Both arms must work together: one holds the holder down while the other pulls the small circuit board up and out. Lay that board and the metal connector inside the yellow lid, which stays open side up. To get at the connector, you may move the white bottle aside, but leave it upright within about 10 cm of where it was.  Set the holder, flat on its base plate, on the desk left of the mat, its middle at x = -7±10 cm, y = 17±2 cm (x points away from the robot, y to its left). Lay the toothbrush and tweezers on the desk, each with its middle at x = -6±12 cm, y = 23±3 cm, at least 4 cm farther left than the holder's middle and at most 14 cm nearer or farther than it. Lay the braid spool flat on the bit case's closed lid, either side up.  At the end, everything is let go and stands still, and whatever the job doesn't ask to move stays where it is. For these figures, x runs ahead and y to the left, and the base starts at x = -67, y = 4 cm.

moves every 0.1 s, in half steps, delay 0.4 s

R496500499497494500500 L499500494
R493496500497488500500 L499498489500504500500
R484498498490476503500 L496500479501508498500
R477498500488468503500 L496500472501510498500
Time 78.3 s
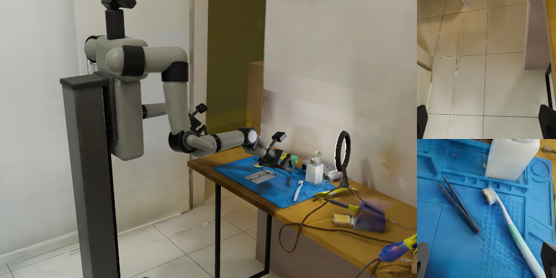C519 R575676677564568537563482424089e478621612 L491676787550566556559522422089e405621707

R475496496486464505500 L494504462501512498494
R479492494485462503500 L495502454500514497494e467512477
R481490495484462501494 L492502448500516497493e461512475
R482490497484462501494 L487504447501516498500
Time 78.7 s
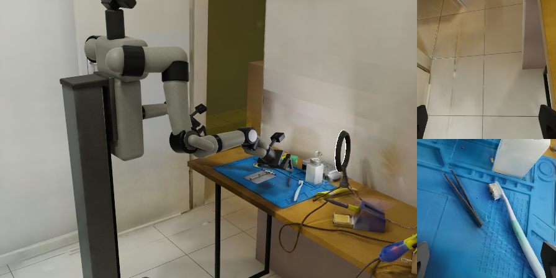C519 R572677676558571540571481432089e479620608 L490676785552565555557522421089e403622706

R482492497486462502495 L486506446503518500493
R482490497486460502500 L488506443503520500495
R482486501487460500500 L488504443503520500494
R482486501486460499500 L487502445501518498500
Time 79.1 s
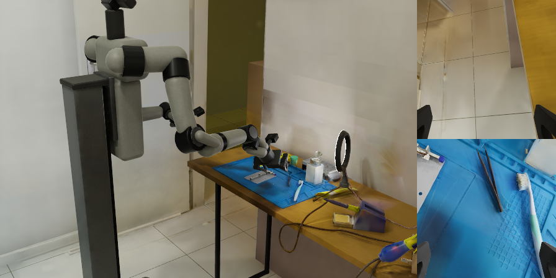C519 R566678675544577546586479454085e484615599 L489677775558565549550520415081e396624702

R482488501487460500500 L490502444501518498494
R482490501487460500500 L490504444501518498495
R483490499488460499495 L489504441501520498493
R480494500488460499495 L488502443503520500500
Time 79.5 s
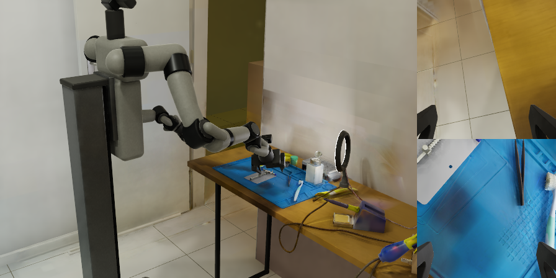C519 R561678674528584547596479480082e490608593 L486678764565564542539520410072e387624699

R478496496486460499500 L488502443503520500494
R477496497486460499500 L491502443502520497500
R477494500488460499500 L488504443502520497494
R478494499488460499500 L489504441501520498500
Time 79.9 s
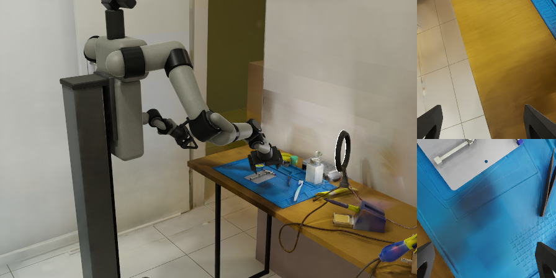C519 R556677674514588546598480508079e495601590 L484679753570563534528520406064e379623697

R476498499487460497495 L489502441501520498494
R476496499487460497495 L491500443502518497500
R474496501488460499495 L488502443501518498493
R474496501490458497500 L489504441501520498500
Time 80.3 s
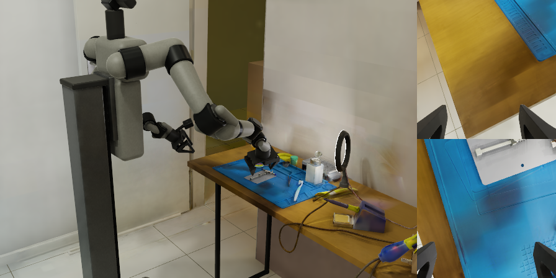C519 R550678673502591540592483535077e499596589 L482680742575561525516520403056e372621696

R473498499490458497500 L491502443502520497494
R470500500490458497500 L491502443502520497500
R472500501491460496500 L489502441501520498494
R472500501491460496500 L489502441501520498500
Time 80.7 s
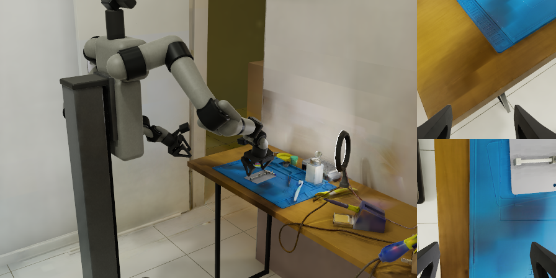C519 R545678673492594532579487559071e501592590 L480681730578560515504520402048e366619696

R468500503491458496495 L492500441501520498493
R468500503492458494495 L493502440501518498500
R468500506493458492500 L498500443502518497493
R468502506493458492500 L501500443502520497500e498490516
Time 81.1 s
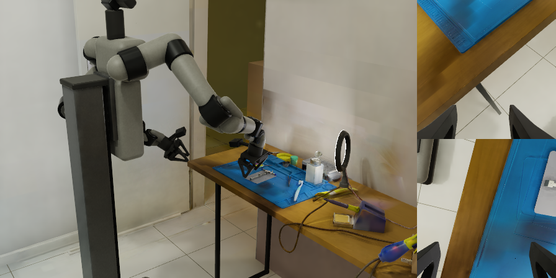C519 R539679672486596522560490579071e503590591 L477683719581559505491521403040e362617696

R467502507495458494500 L503502444502520497493e501492518
R465502506495458494500 L505502448504520498495
R466502504496458492495 L508500453504518498493
R467502507496458492495 L512500449502520497500
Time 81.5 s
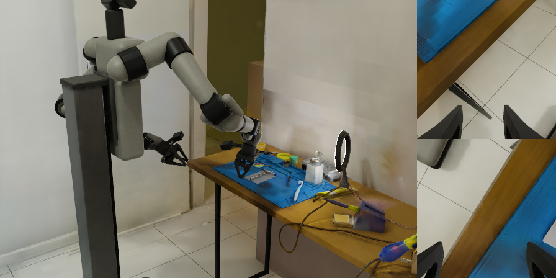C519 R532680672485598513536493593066e503589593 L476683707582558495480521404031e360615697

R468502508499458492500 L515502448502520497493
R466502512499458492500 L519500449502518497495
R467502510502458491500 L525496451501518496492
R465502513502458491500 L525498451501518496495
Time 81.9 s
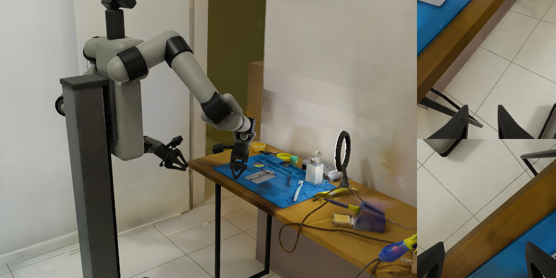C519 R525681672486599506509495599062e504589595 L476684695581557484467522408022e361614698

R465500513502458491500 L528498454502518497495
R465500516503460492500 L530496455502516497500
R477498513502472494500 L524494475502510497500
R480498510501474496495 L520496480502508497500
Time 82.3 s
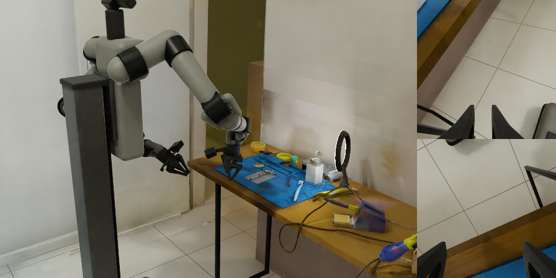C519 R519683673489599502485497599061e504589597 L478685685579556475457522413013e363616698

R478498509502470494495 L519498479502510497500
R476498512502472494500 L519496475500510497500
R477500510501476496500 L517496485501508498500
R483498509501478496500 L513496493502506497500
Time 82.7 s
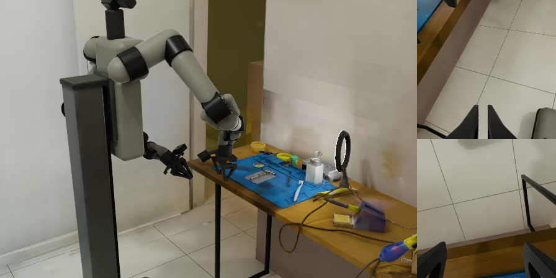C519 R513684674493600500462497593061e504590599 L482685676577555467448523418007e367618697

R484498511501480496500 L512496491
R484498508501482496500 L510496490501504498500
R487496510502486497500 L509496492
R487496507502486497500 L511498496501504498493
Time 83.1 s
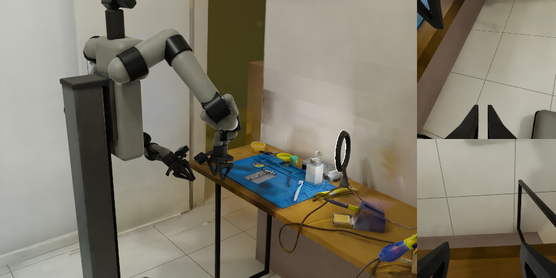C519 R509685674497600499446499584056e504590600 L485686672575555463443524421007e370619696

R487498507502484497500 L509498495501504498493
R488498506501486498500 L509496495
R495496506501492498500 L507494498
R501494506 L506496502
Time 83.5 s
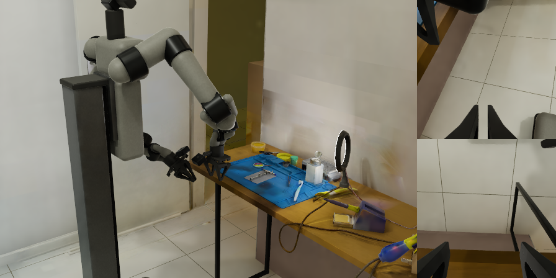C519 R506685675499600499439500579056e504591601 L486686670575554461442524422003e371620696

R502496504 L506496502
R500496503 L506496502
R499496504 L504496501
R498496503
